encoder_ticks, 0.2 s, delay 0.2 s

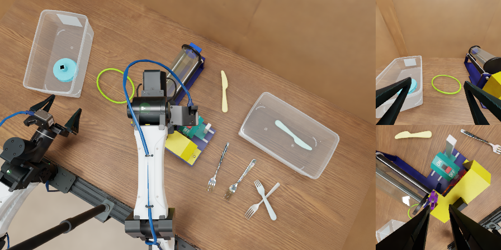R joints 32 116 122 -87 4 89, 365 -55 212, 14 -1 -99, -85 -52 -12, 36. L joints -1 -2 2 -5 -3 2, 245 254 186, 99 5 -9, 4 -100 -5, 93. Camera 271 -180 959, 14 8 -99, 49 -87 0
2410,3366,3433,1053,2098,3061,36,2041,2023,2069,1989,2009,2076,93

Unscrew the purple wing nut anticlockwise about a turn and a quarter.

2400,3452,3572,996,2051,3105,36,2041,2023,2069,1989,2009,2076,93
